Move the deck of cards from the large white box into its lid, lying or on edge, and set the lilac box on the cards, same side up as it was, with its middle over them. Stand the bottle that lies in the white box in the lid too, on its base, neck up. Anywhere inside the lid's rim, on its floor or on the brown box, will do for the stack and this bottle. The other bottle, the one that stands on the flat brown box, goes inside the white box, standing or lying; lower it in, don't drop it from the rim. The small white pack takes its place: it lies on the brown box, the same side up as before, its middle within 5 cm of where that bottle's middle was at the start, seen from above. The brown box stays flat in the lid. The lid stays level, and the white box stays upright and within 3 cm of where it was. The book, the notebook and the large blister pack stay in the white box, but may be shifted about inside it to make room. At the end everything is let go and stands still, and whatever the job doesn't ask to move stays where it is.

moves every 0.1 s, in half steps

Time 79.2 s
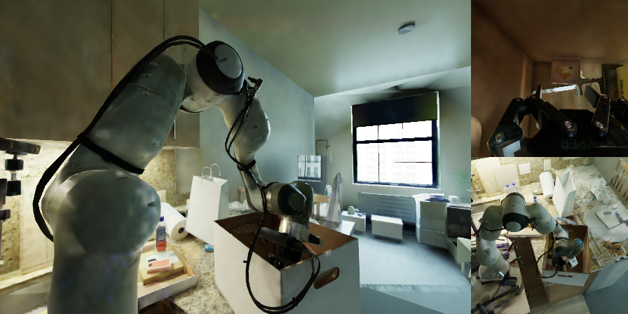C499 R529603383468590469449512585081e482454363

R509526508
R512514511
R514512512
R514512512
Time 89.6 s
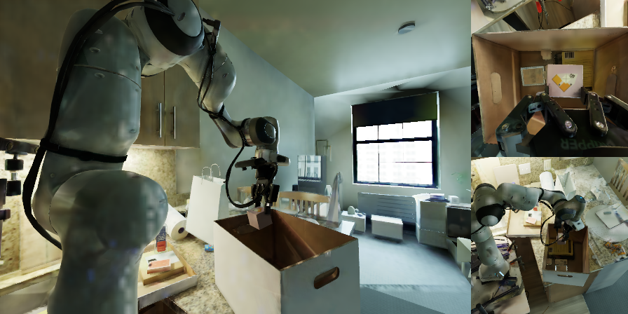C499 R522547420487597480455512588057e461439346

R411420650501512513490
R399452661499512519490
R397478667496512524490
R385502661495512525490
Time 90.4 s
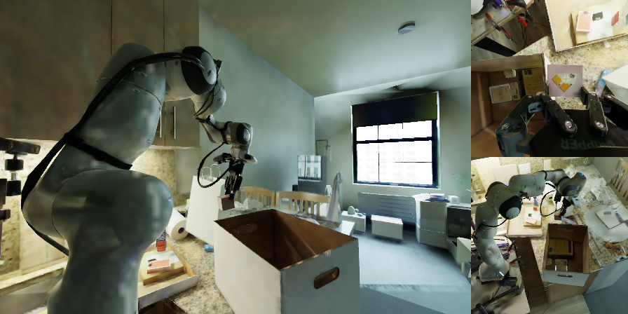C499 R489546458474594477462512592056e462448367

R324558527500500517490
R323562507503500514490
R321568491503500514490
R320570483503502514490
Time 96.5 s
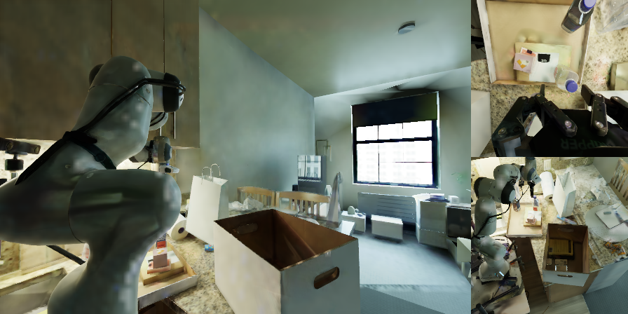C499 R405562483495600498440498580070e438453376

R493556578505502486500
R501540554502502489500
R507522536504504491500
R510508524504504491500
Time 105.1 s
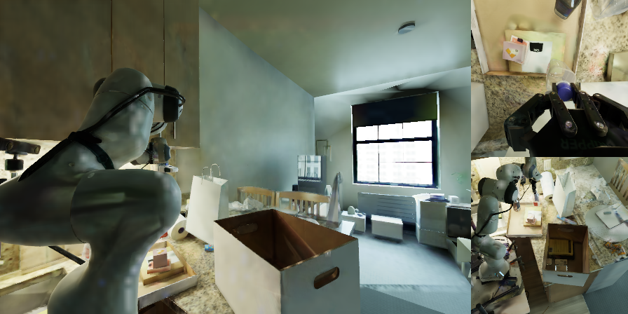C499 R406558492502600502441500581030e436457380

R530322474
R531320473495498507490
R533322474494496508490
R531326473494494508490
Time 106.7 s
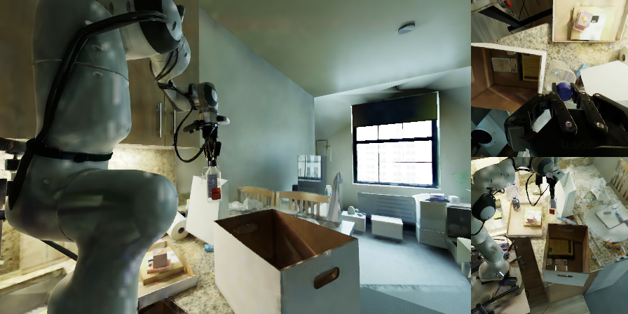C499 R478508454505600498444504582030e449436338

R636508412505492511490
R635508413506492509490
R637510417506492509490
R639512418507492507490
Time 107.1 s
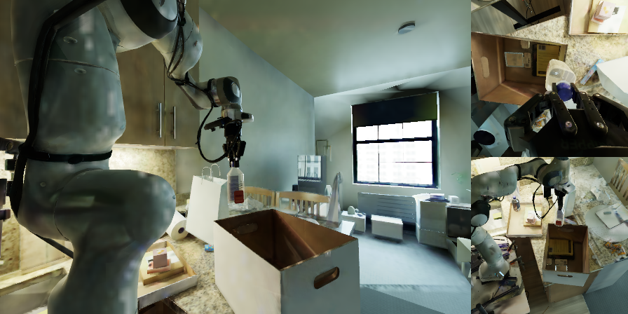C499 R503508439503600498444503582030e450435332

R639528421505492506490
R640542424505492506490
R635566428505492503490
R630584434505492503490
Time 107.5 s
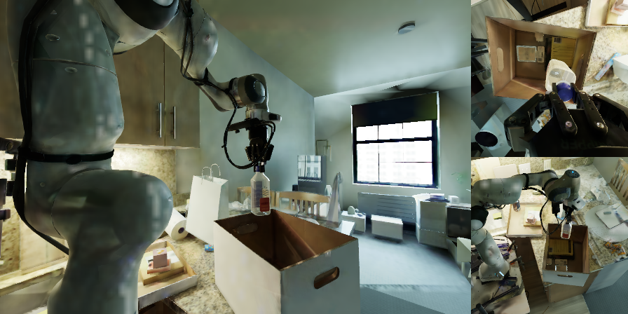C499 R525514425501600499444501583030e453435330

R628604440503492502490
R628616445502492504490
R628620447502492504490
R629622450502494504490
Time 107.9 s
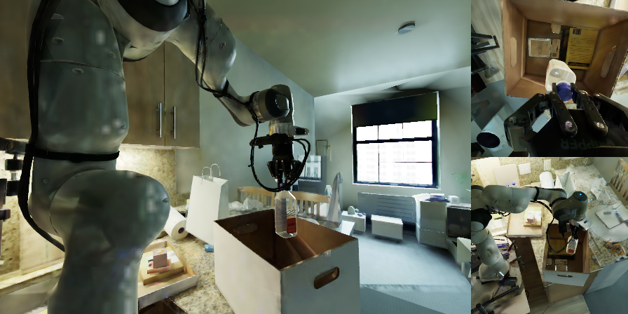C499 R545529413502600499443502582030e458436334

R625626455504494505490
R624630457504494505490
R601636470505494503490
R583640482505494503490
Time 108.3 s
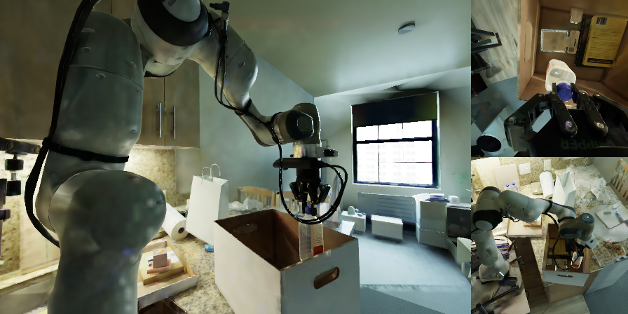C499 R562548403501600498443502582030e467440343

R552644499505496503490
R530648509505496503490
R514644515505496503490
R507638515505494503490
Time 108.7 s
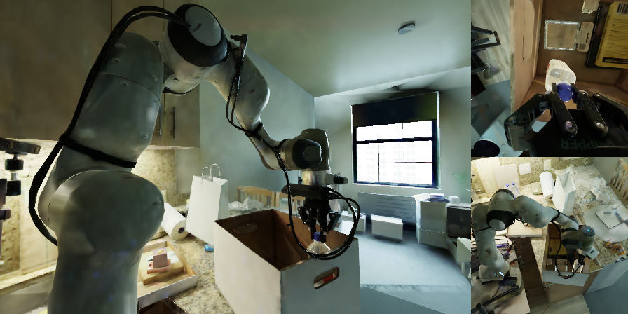C499 R567569402501600497442503582030e474445353

R503608514507496505490
R505582511508496503490
R505558511508496503490
R505546511508496503490
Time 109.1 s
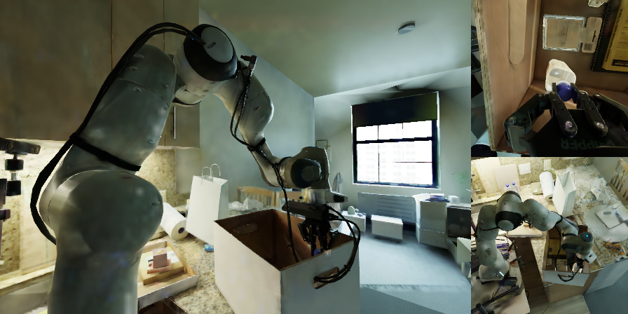C499 R567581403501600497442503581030e479449358

R503532509508496503490
R503522509508496503490
R503516509508496503490
R502512508508496503490
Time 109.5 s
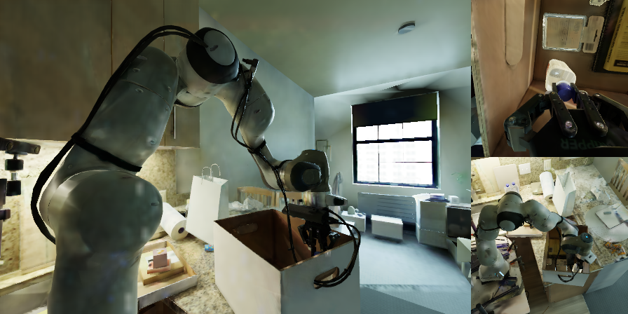C499 R567583403501600497442503581030e480450359

R502512508508498503490
R502512508508498503490
R504512505506498502490
R503510502
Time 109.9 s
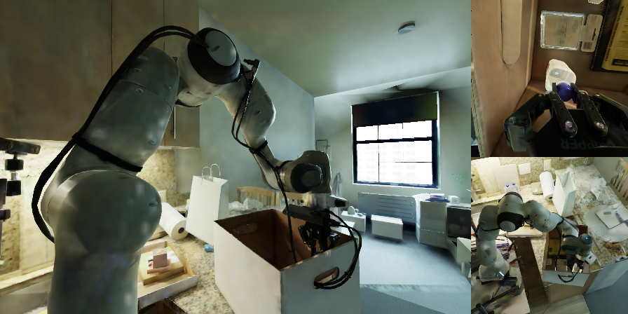C499 R567584403500600500441500581030e480451359

R502508501
R501502503
R499500504
R499498504
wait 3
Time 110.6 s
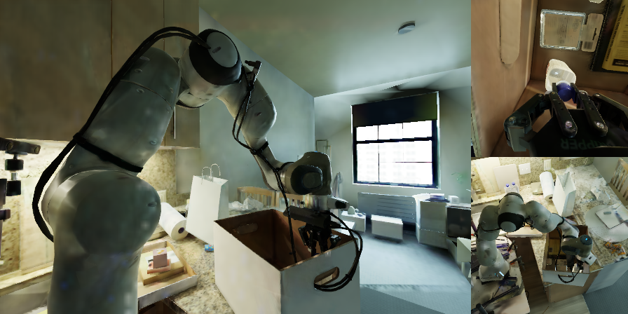C499 R567585404500600501441500581030e481451359

hold
hold
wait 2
R501498498499500502522
R499500497499500502522
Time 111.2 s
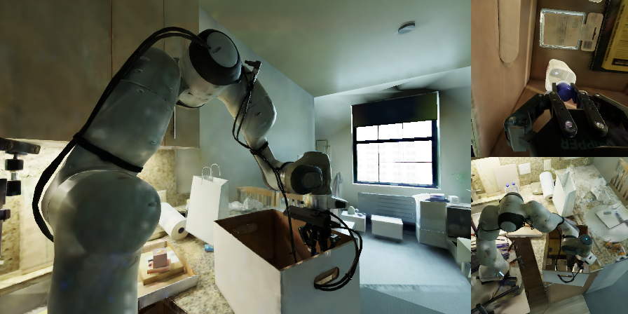C499 R568585404500600501441500581033e481451359

R499500497499500502522
R499500497499500502515
hold
hold
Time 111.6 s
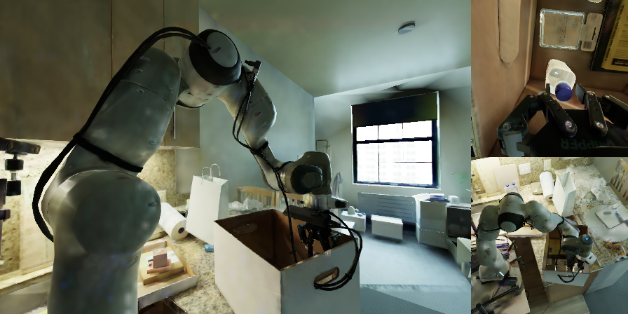C499 R567584404500600501441499581052e481451359

hold
hold
hold
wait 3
R497472501
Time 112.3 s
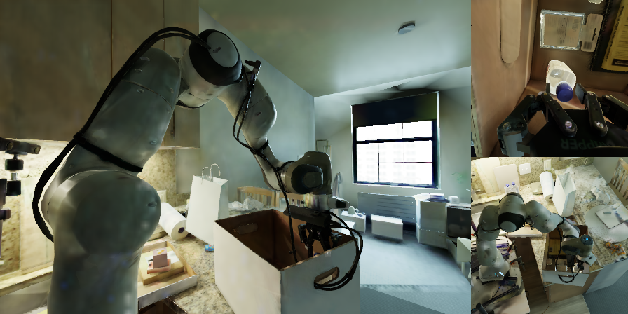C499 R567584404500600500441500581052e481451359

R494442498
R466426482499500502500
R434416465497500505500
R393432448494500508508
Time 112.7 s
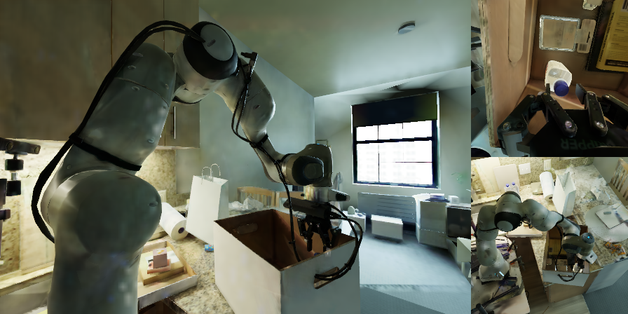C499 R565577403497600500441498581052e478448356

R360452435490502510508
R342496447485508514509
R338532467483512518500
R350566489479516520500
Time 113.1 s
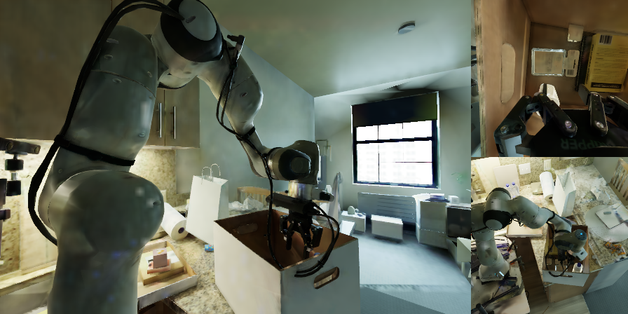C499 R545577398486599496444496583062e471443350

R366586505478518521500
R388594508478516521500
R406598506480514522500
R429594497480512522500
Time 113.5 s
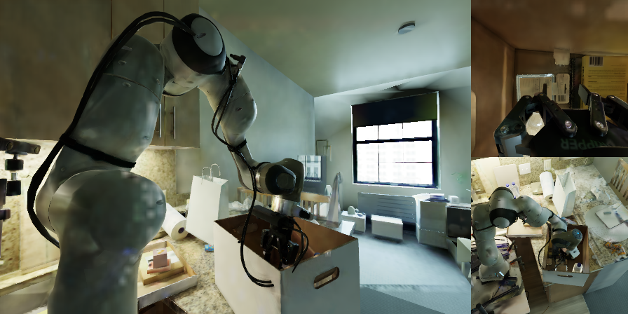C499 R527590399473595487449497586062e473446356

R444588493480510522500
R456582489481508524500
R462580488481506524500
R477556491487504515500
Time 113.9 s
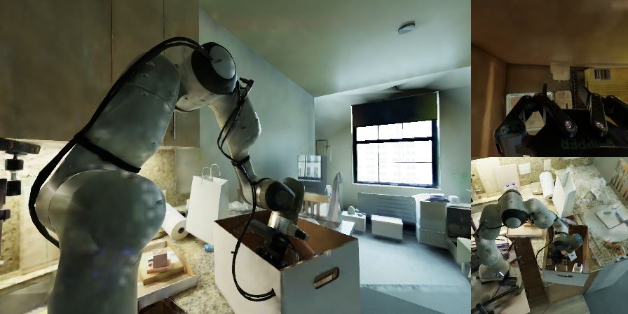C499 R519602396462590479451500587062e478453365

R489534498493504510500
R497512501
R498496503
R496490502
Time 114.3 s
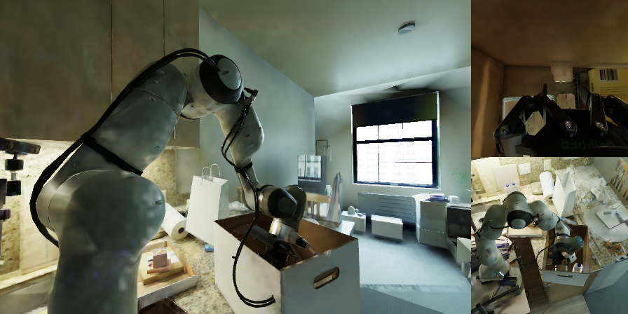C499 R519606396459588477452501587062e481457369

R494490501
R493492500
R494492498
R494492498
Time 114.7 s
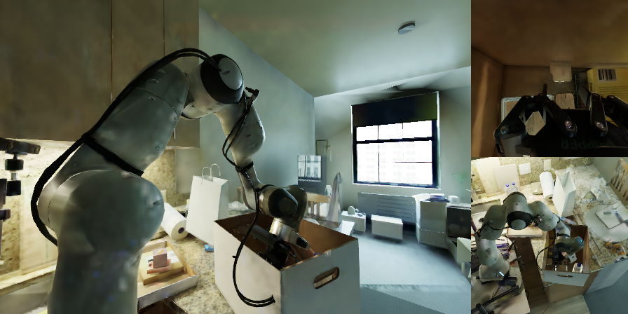C499 R519606396458588478452500588062e481457368

R495492497
R495494497
R495498497
R496500495
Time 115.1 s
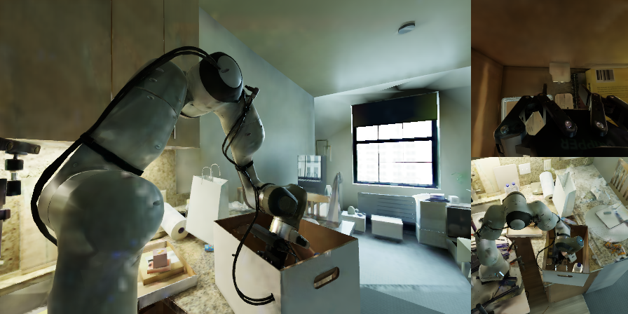C499 R519605396458588478452499588062e481456367

R498502496
hold
hold
hold
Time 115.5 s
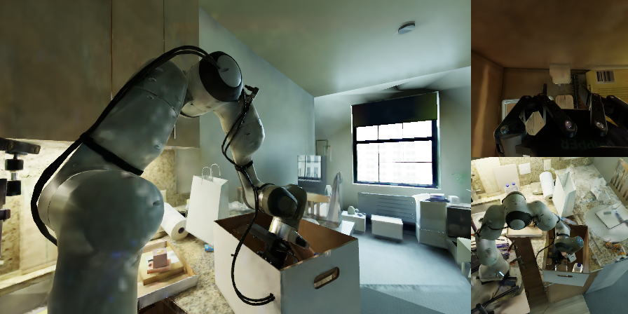C499 R518605396458588478453499588062e481456367

hold
R497518501
R491536499
R485548497
R482558495
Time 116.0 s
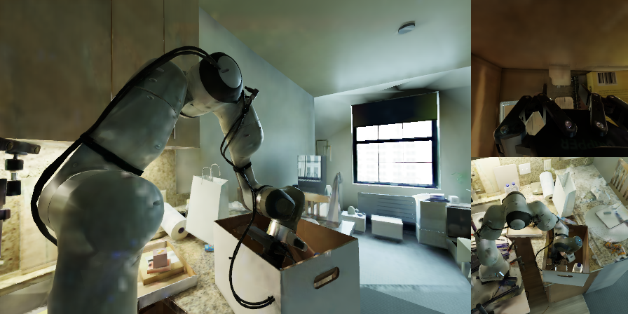C499 R516607396459588478452500588062e481456368

R485560494
R487560494
R489554495500500500494
R492548497500500500494
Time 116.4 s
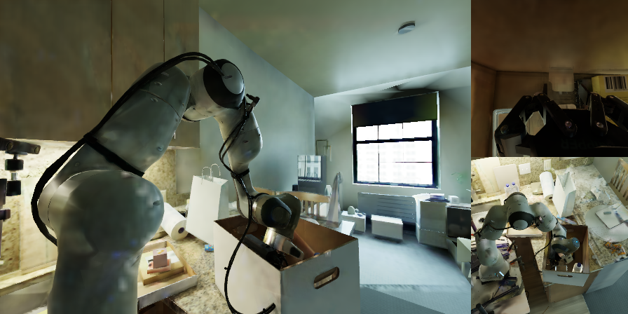C499 R514613394459588477452501588059e482458370

R496536499502500501494
R499526502
R503520502
R503518502
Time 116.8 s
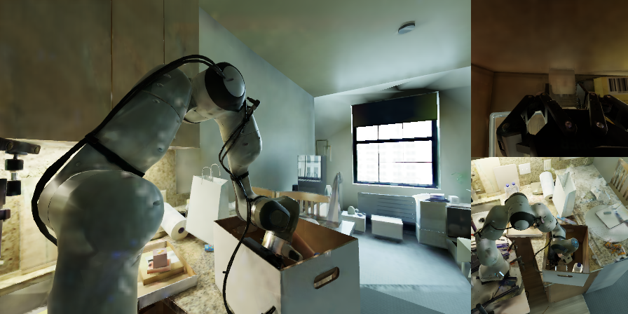C499 R513615394459588477452501588055e482459371

R503516502
R503516502
R503514502
R505510503
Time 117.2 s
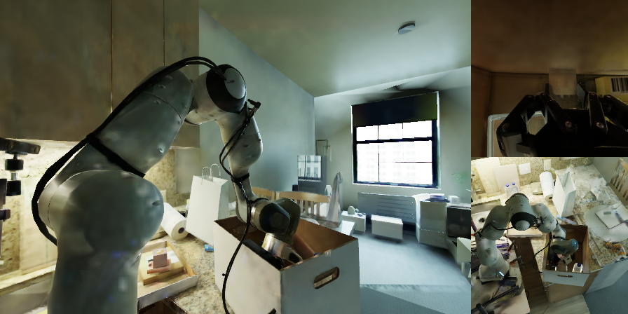C499 R513617394459588478453500588055e483460371

R505504503
R505500503
R502498504
R501496503
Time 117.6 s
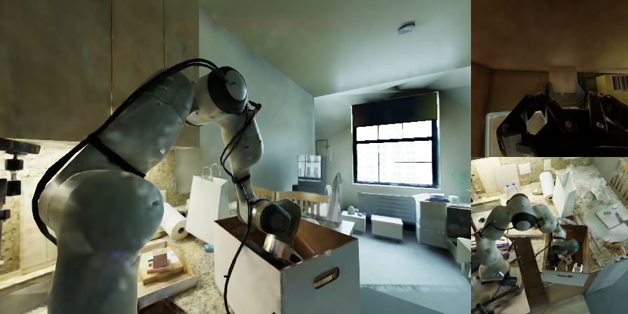C499 R514618394459589478452500588055e483461372

hold
R498496499
R497498498
R497498498
R497498498
R497498498
hold
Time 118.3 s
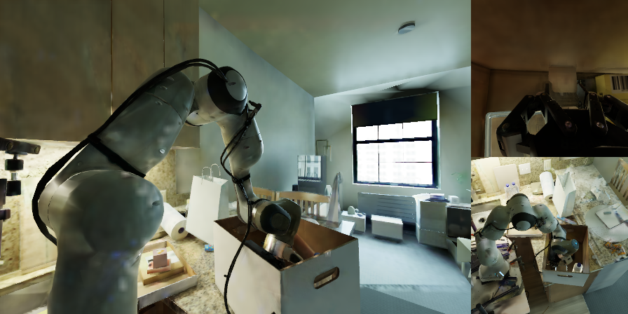C499 R514618394459588478452500588055e483461372

hold
R500498500500500500460
R500498500500500500460
R500498500500500500460
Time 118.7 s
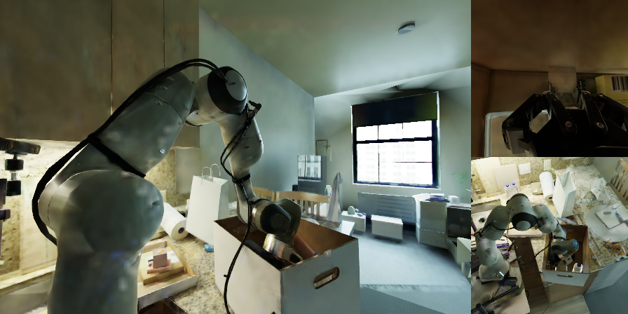C499 R513618394459588478452500588037e483461372

R500498500500500500462
R500498500500500500463
R500498500500500500463
R500498500500500500463
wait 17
R504474501
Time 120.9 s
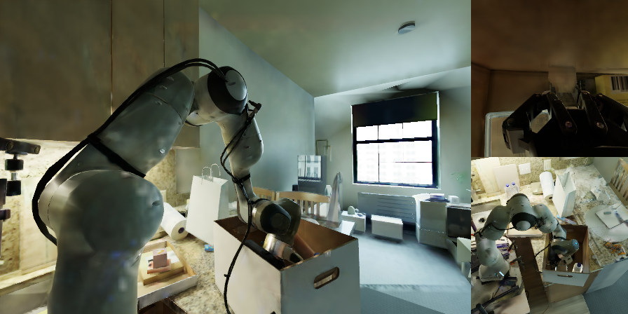C499 R513617394459588478452500588036e483460371

R508448503
R513426506
R519412508501500496490
R529400518502498489490
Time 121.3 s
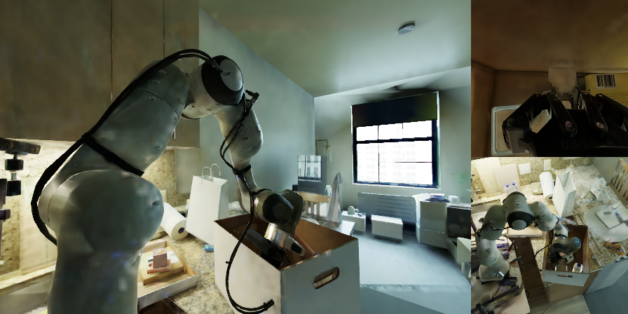C499 R515608397457588480453497588036e481456367

R536394525504498483490
R542380541504498476490
R544368552506500470490
R537354559503506468490
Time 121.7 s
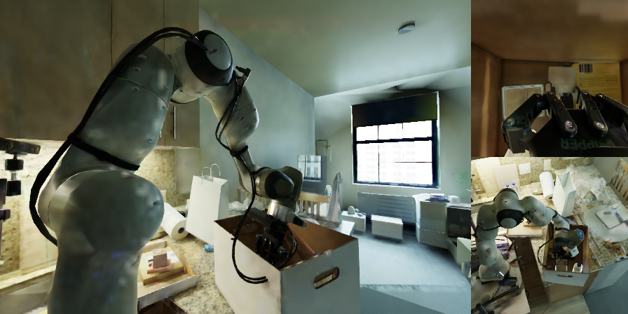C499 R521590405466593486452495588036e474448359

R527344563500510468490
R512334560493518471490
R502330557489522473490
R487332561487528477490
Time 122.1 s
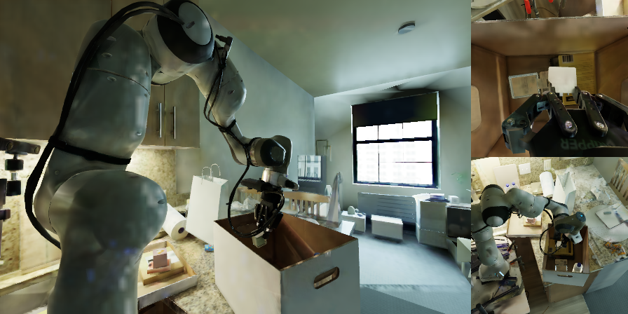C499 R522564415476596489460501592036e465441349

R480338568486532478490
R458366590489538485490
R440392612492542490490
R419436631498544499490
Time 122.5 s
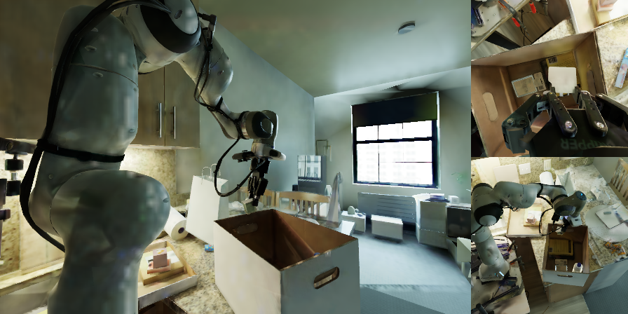C499 R514541428479597490477505597036e459438344

R404470647504544508490
R389502652509544516490
R386522652508542517490
R381546644506538516490
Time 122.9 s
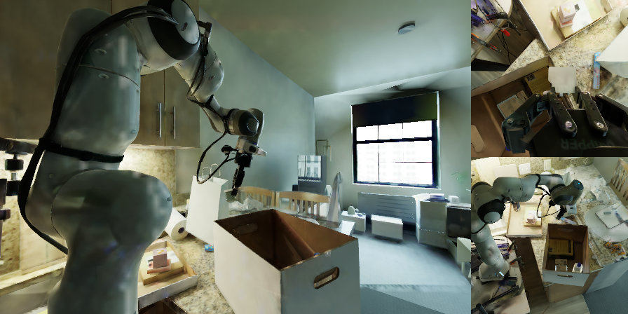C499 R495537447470595501497498600036e457439348

R374562637505532513490
R365580618502526511490
R357592603499520509490
R353604586497516508490
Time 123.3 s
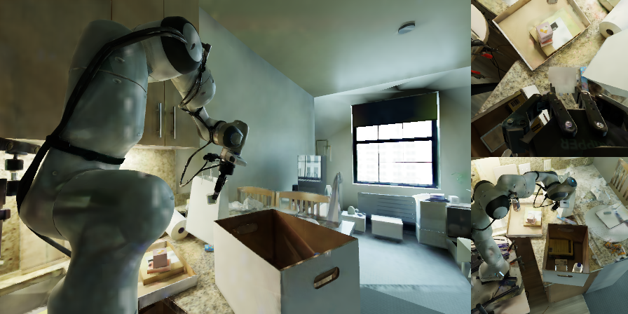C499 R473545463463593506507496600036e456441355

R350608577498514506490
R349610571498514506490
R350610569498514506490
R349610568498514506490
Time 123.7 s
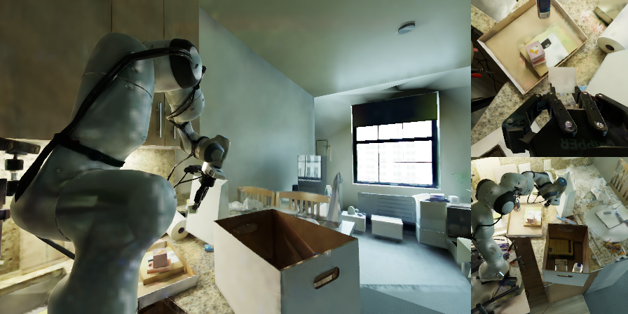C499 R450559472460591507511497599036e454445363

R350610569495514507490
R349612571495514507490
R349610575497512508490
R352616578497512508490
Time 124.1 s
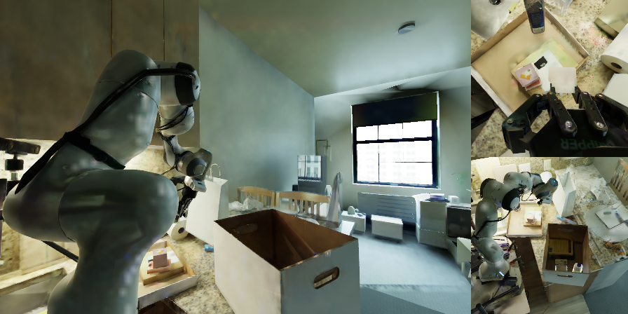C499 R426572479457590507514499599036e450451374

R356622578497512508490
R385630569498512506490
R413638559499510504490
R451644544498510503490
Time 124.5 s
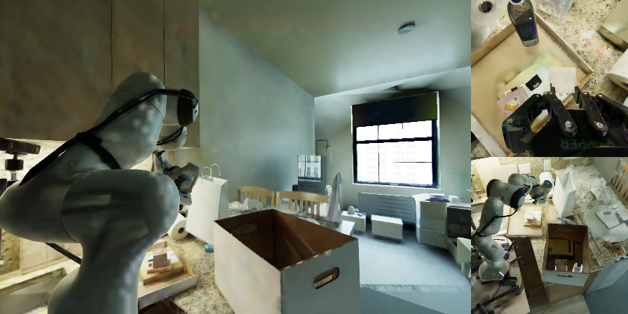C499 R409588486454589508516500599036e447461385

R476646532499510502490
R489624526499508502490
R491602523
R490578522
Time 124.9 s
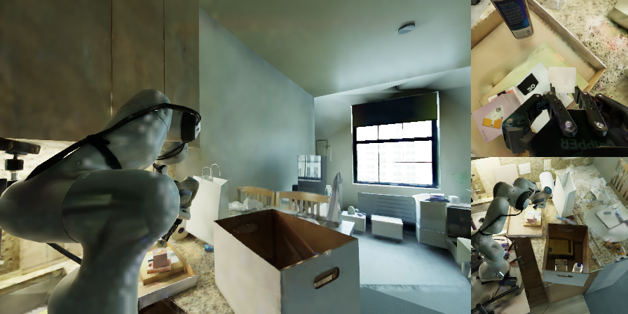C499 R409604487454589507518502598036e447471393

R489562519
R489544516
R488534514
R489526512
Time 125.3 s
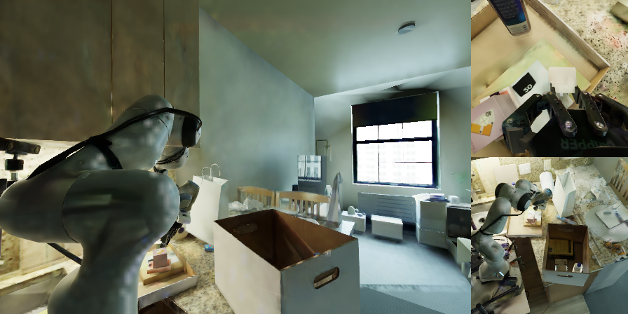C499 R408608488454589507519502598036e447474395

R489524512
R490524510
R492524509
R493524507
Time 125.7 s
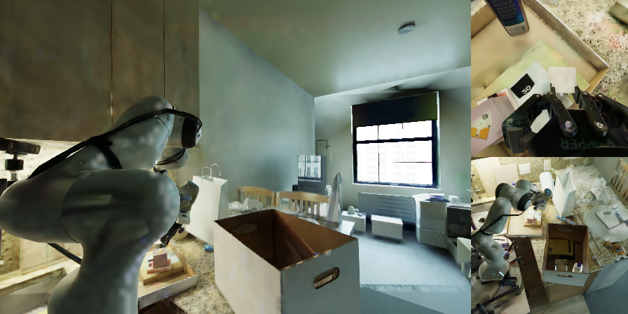C499 R408609489454588508519501598036e447475395

R494518505
R497510505
R498502503
R499496502
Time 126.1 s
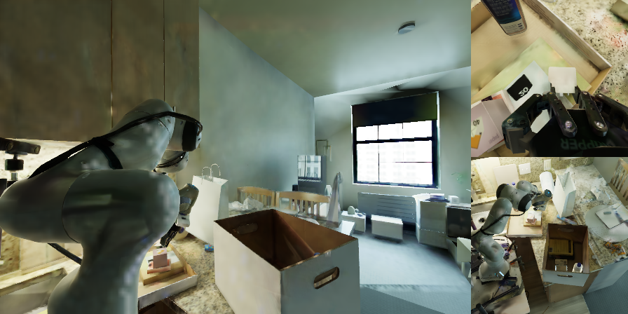C499 R407611490454588509519500598036e447477396

R500496500
R499496497
R501498496
R501498496
R501498496
R501498496
R501498496
R501498496
R502498497
R502498497
R502498497
R502498497
R502498497
R502498497
R502498497500500500523
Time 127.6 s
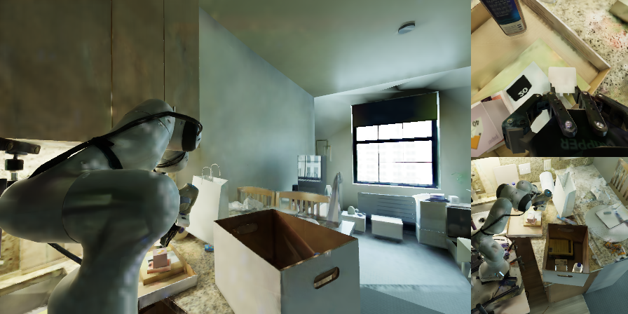C499 R407611490454588509519500598036e447477396

R502498497500500500523
R502498497500500500523
R502498497500500500516
hold
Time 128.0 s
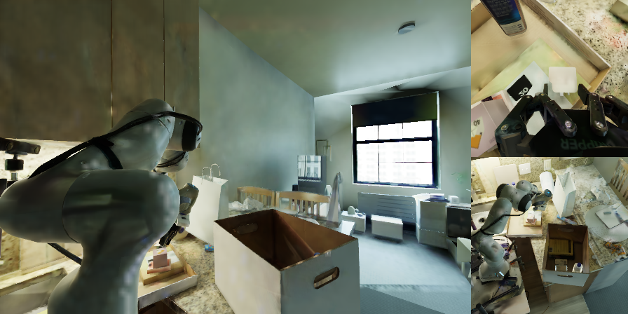C499 R407611490454588509520500598059e447477396

hold
hold
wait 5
R510472500
R519446496
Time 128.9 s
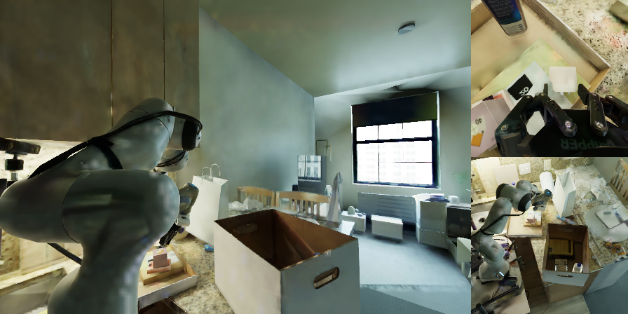C499 R408610490454588509520500598059e447476395

R522412496
R521388490
R513368487
R506360485
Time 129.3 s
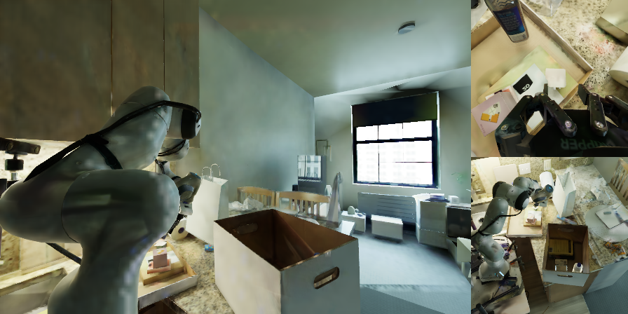C499 R410594491453588511518498598059e447467390

R501358484
R500360486495502497500
R503406485493502495500
R507454486493502493500
